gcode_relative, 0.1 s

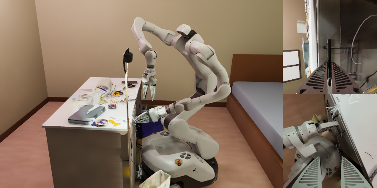R 300 -4 200, 5 5 -100, 67 -74 0, 62. L 428 75 62, 84 -39 -37, -34 16 -93, 9. Camera 985 1683 896, -33 -88 -34, -94 35 0

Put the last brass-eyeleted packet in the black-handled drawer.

T1 G91 G1 X0.0 Y0.0 Z0.0 A0.0 B0.0 C0.0 S64.1
T2 G91 G1 X0.1 Y-0.4 Z0.0 A0.0 B0.0 C0.0 S22.1
